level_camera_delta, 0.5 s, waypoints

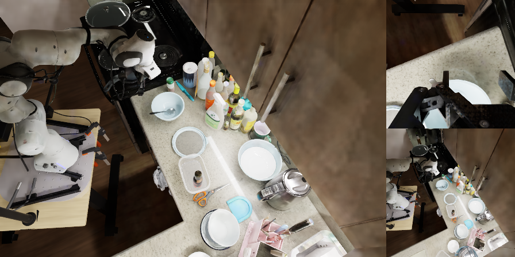R -252 1025 766, -23 97 -4, -8 2 100, 70. Camera 1185, 1 88 47, 100 -2 0

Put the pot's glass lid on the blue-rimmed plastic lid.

R379486672499488515501
